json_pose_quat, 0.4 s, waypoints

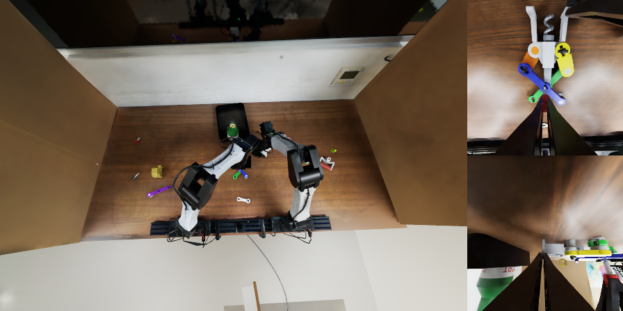R 398 -53 36, 4 65 -76, -100 7 0, 4. L 291 -11 68, -2 0 -100, -5 -100 0, 7. Camera 28 26 910, 37 0 -93, -4 -100 -1
{"right": {"position": [0.398, -0.053, 0.036], "rotation": [0.255, -0.639, 0.685, 0.238], "gripper": 0.004}, "left": {"position": [0.291, -0.011, 0.068], "rotation": [0.001, -1.000, 0.027, 0.009], "gripper": 0.007}}

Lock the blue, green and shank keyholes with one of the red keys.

{"right": {"gripper": 0.000}, "left": {"position": [0.291, -0.011, 0.063], "rotation": [0.001, -1.000, 0.028, 0.008], "gripper": 0.000}}
